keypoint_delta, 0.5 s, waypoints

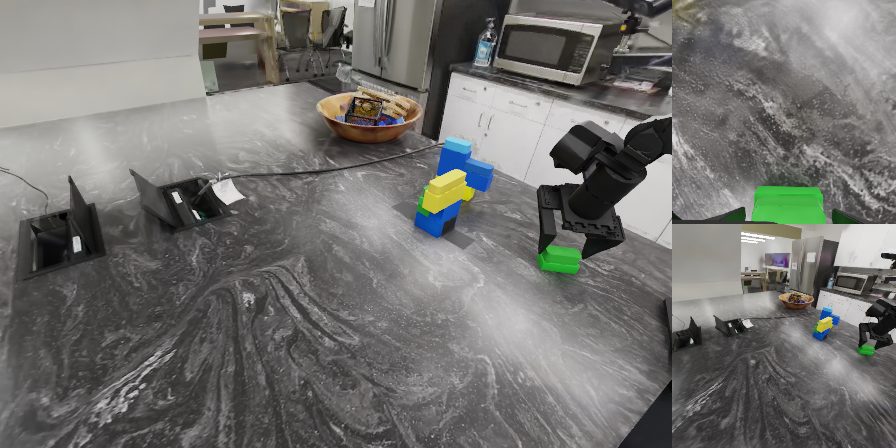R 434 421 509, 7 91 41, 98 0 -18, 74. Camera 460, 1 58 81, 100 -2 0

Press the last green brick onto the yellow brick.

R498503501503502497503500496
